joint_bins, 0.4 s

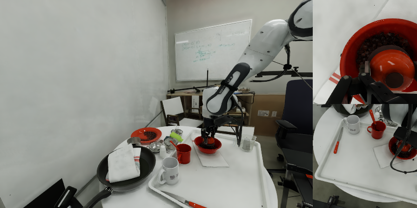R joints -20 34 0 -118 0 151 3, 543 -204 80, -2 1 -100, 39 92 0, 67. Camera 406 559 528, 55 -80 -25, -83 -55 -7

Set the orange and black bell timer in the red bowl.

128 133 128 129 128 131 128 75
